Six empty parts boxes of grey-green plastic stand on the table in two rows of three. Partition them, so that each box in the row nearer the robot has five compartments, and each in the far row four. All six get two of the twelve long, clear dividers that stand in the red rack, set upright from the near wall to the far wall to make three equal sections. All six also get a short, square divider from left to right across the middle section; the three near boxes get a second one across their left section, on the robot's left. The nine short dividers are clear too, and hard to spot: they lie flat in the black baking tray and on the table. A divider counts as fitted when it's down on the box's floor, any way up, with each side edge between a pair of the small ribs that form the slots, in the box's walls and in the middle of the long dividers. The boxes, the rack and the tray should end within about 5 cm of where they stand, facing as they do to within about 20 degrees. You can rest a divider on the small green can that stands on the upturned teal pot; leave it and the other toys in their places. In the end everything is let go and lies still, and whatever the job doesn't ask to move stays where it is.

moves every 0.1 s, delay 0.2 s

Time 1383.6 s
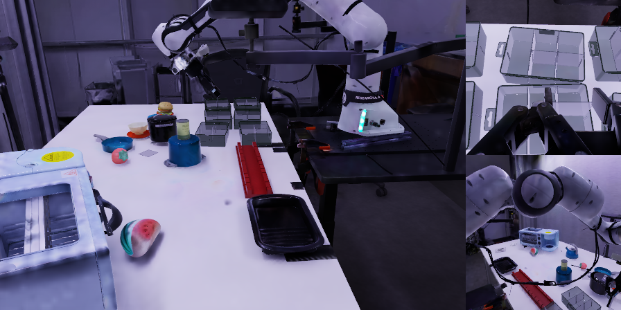C522 R484598653569572502505497400048e535500607

R497525513499497496490
R498517510499497497490
R499511510499498498490
R501508510
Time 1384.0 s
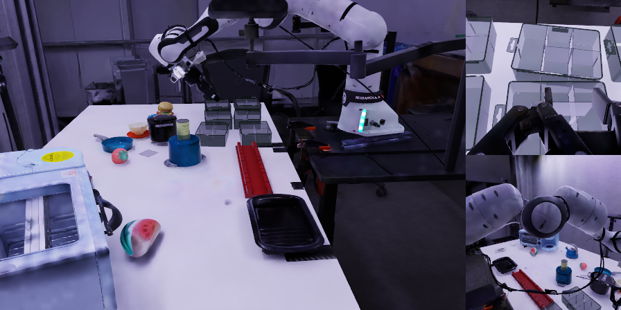C522 R483604657573568504508497400048e532513609

R502508509
R503509509
R503510508
R501508505
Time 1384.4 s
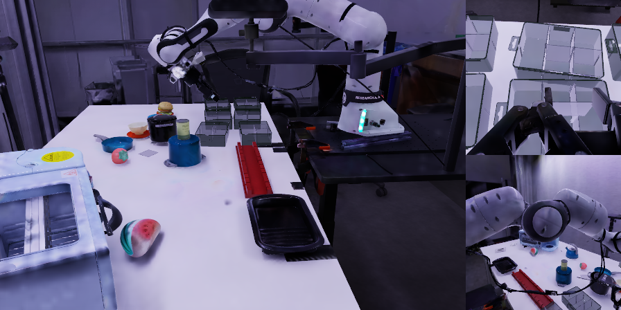C522 R482604658574568504508497400048e531516609

R499504502
R498499500
R498497499
R499497498
